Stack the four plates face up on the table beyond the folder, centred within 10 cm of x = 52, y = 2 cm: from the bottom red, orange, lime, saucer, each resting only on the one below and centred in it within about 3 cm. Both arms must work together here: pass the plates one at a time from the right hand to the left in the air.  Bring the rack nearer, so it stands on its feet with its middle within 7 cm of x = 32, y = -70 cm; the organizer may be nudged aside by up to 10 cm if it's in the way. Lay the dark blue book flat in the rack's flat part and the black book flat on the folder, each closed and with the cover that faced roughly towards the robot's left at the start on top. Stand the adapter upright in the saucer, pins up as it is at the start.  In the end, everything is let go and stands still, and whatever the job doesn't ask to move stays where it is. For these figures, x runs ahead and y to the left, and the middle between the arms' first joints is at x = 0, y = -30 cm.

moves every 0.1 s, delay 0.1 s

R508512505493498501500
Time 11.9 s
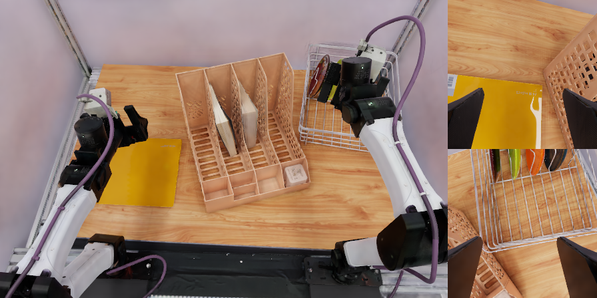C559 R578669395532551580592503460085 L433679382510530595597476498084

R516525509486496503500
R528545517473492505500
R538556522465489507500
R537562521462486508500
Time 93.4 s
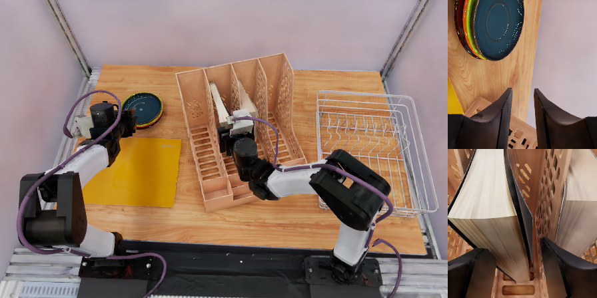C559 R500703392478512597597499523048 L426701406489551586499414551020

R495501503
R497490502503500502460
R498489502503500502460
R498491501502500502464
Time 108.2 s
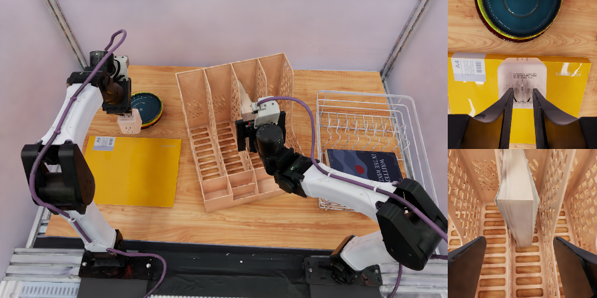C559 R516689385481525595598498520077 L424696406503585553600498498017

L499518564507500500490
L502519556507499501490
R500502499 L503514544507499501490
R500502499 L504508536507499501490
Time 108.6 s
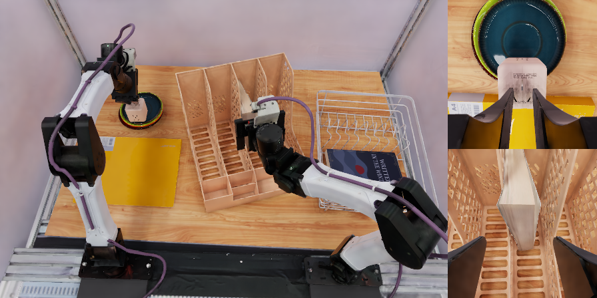C559 R516688386481523595598499520077 L424706423503584554600498498017

R500502499 L502498525507499501490
R500502499 L500490519507499501490
R501502499 L498487515507498501490
R501502500 L497487514506498501490
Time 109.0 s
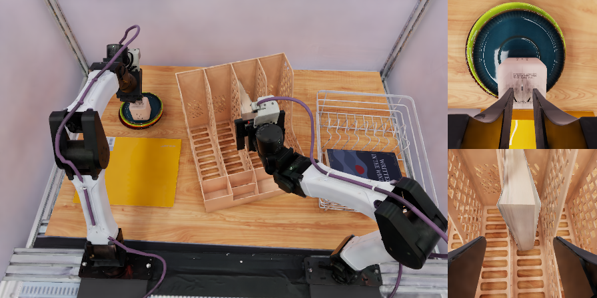C559 R516688386481523595598499520077 L425710428503584555600498497017

R501502500 L498489513506498501490
R501502500 L498489512505498501490
L498492510504498500490
L498496506503499500490
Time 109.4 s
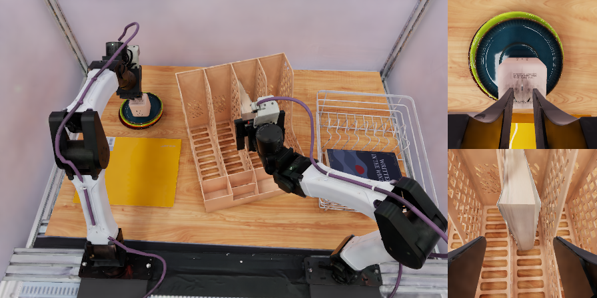C559 R516688386481523595598499520077 L425707430503582557600498497017

L499500503
L500502500
L500503498
L500504498
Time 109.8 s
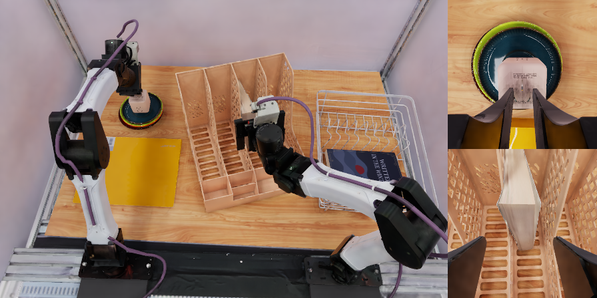C559 R516688386481523595598499520077 L425706432503580560600498498017

L500504497
L500504497
L500504497
L500504497
L500504497
L500503498
hold
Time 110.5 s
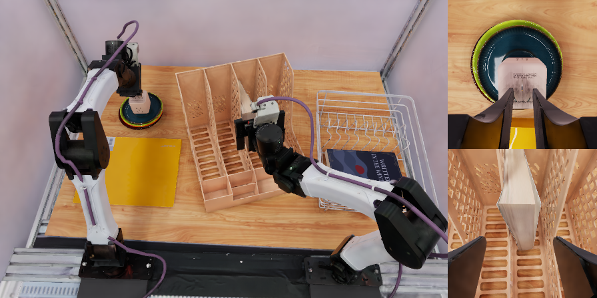C559 R516689386481523595598499520077 L425707431503580559600498498017

hold
hold
R498498509499499499500 L499505500
R496495519499497500500 L499510501
R492495528500497500500 L498515501
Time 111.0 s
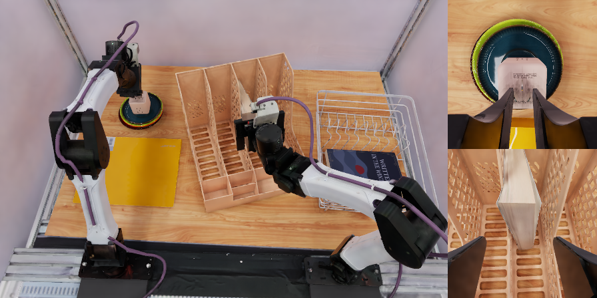C559 R516689386481525595598498520077 L425707431503581559600498498017

R490493533501496501500 L498517503500499500490
R488494527502496501500 L498516504
R487493522502495502500 L497515505
R489489514503496503500 L498510504
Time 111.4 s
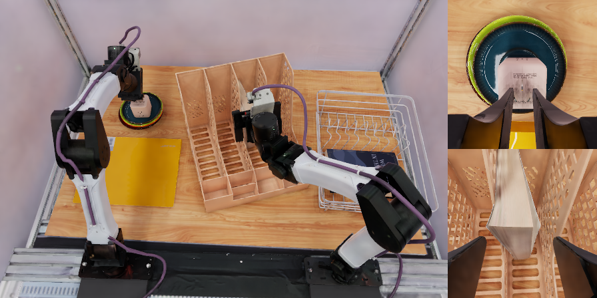C559 R515692395482528594598496520077 L425711431503581559600498498017

R491484510504497504500 L498509502
R493483506505497504500 L498509500
R494483506504497504500 L498509499
R494484505504497504500 L498509498498499500528
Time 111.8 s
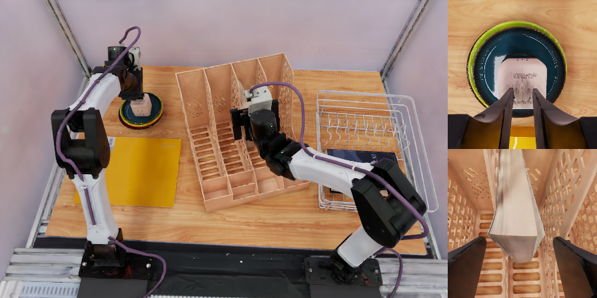C559 R514693396481528594598496521077 L425712432503580561600498498017

R494485505504498504500 L498509498498499500528
R495486505504498503500 L498509498498499500526
R497489503503499503500 L499506498
R498494502 L499503498
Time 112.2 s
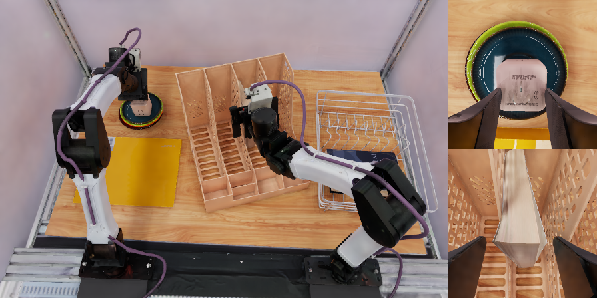C559 R513690397479525594597498523077 L425713432503580560600498498044

R500498500 L499504497
L499503497
L499503497
L499503497
